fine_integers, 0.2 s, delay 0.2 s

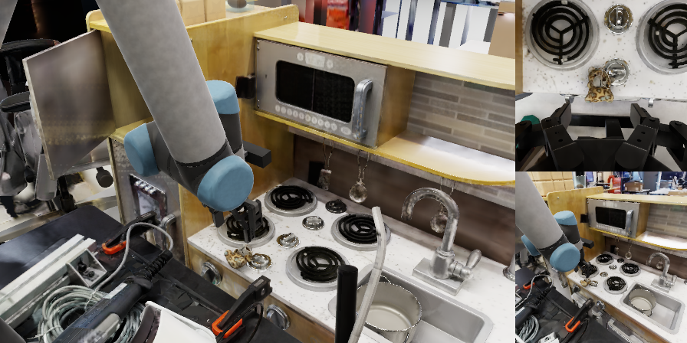R 495 79 106, 14 2 -99, 7 -100 -1, 70. Camera -23 -475 656, 63 60 -49, 69 -73 0
49543,7870,10604,-31156,-1097,-2227,6975

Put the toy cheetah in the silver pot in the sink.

49740,7502,10214,-31257,-1007,-2224,7000
